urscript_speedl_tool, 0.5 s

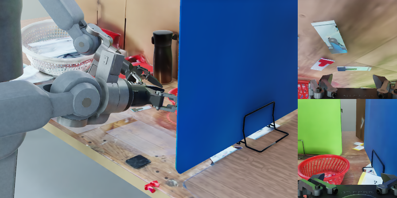R 71 346 869, 73 27 63, 65 1 -76, 103. L 29 465 1226, 82 53 -22, 26 -1 96, 78. Camera 483, 0 38 93, 100 1 0

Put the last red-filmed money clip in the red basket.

speedl(in_tool([0.000, 0.000, 0.000, 0.00, 0.00, 0.00]), a=5) # right
rq_move(0) # right
speedl(in_tool([-0.067, 0.001, -0.069, 0.00, 0.00, 0.00]), a=5) # left
rq_move(62) # left
